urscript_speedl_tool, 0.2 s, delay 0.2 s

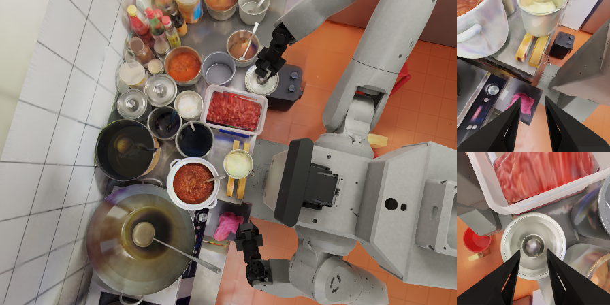R 138 1075 405, -23 90 -36, -83 1 56, 45. L 59 1090 -202, -12 77 63, 98 0 19, 40. Camera 1422, -1 100 8, 100 1 0

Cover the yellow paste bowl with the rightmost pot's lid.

speedl(in_tool([0.000, -0.005, -0.156, 0.02, 0.01, 0.01]), a=5) # right
rq_move(126) # right
speedl(in_tool([0.000, 0.000, 0.000, 0.00, 0.00, 0.00]), a=5) # left
rq_move(138) # left
